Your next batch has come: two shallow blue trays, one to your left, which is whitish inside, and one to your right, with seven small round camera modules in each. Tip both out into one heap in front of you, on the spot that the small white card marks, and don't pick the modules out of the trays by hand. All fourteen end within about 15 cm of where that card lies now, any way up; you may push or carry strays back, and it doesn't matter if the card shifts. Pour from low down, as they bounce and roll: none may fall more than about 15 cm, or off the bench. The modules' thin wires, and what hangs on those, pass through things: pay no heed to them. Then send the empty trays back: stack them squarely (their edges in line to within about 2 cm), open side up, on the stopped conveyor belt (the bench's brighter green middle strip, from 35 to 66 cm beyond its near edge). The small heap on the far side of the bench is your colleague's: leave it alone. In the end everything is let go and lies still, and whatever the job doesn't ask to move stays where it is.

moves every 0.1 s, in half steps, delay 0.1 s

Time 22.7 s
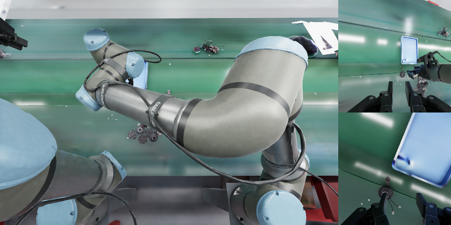C566 R442672348500600500590500543059 L383597350539589524591459501026

R470494459499486502505
R486494480
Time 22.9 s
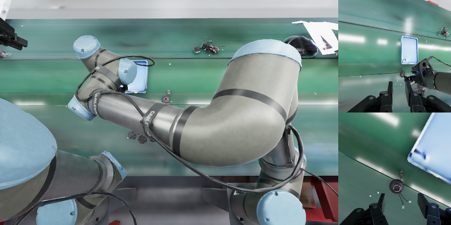C566 R437672342501600500587500549063 L383597350539589524591459501026

R496494499
R498494499
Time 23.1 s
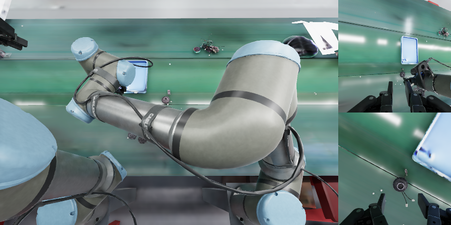C566 R436672341500600500586500550064 L383597350539589524591459501026

R498494499
R498494499
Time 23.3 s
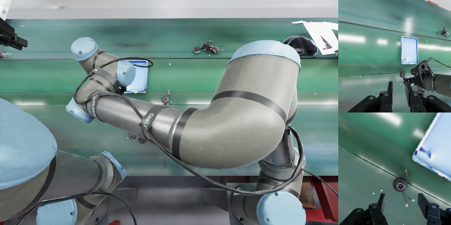C566 R436671341500600500586500550064 L383597350539589524591459501026

hold
hold
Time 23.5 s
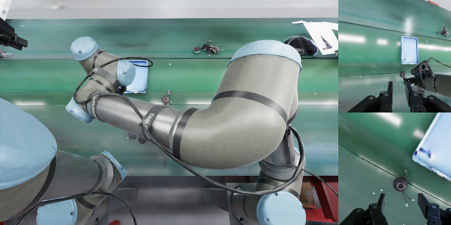C566 R436671341500600500586500550064 L383597350539589524591459501026

hold
R502526501
R504552501
R506572502
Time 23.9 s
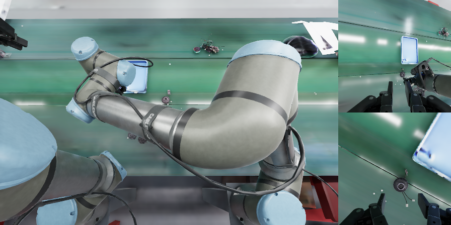C566 R436673341499600500586501550064 L383597350539589524591459501026

R506572502
R504560501
